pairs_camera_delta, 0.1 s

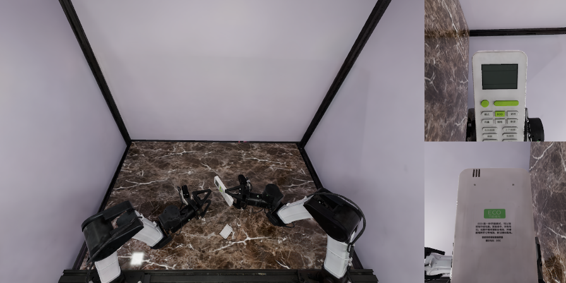R 66 233 790, -98 -15 10, -3 69 72, 55. L -16 242 779, 76 -46 46, 2 -70 -72, 94. Camera 874, 3 -69 -72

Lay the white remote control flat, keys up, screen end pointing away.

R: position x=-1 y=+1 z=+2 rotation rx=-0.5 ry=+0.3 rz=-0.1 grip=-11 | L: position x=+0 y=+0 z=+0 grip=+1
